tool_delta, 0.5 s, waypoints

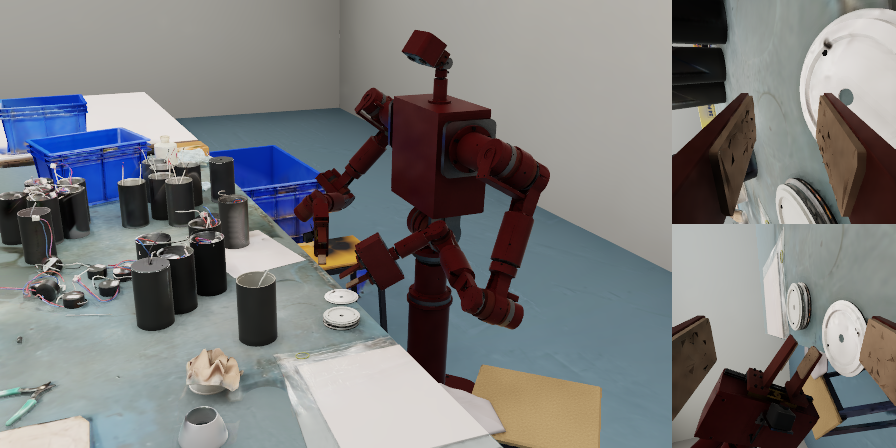R -39 743 1812, 5 25 -97, -2 97 25, 69. L 30 789 1713, -86 51 -4, 51 86 7, 28. Camera 843, 0 34 94, 100 0 0

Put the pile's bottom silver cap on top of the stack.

R500500500500500500501 L512541472547486498501
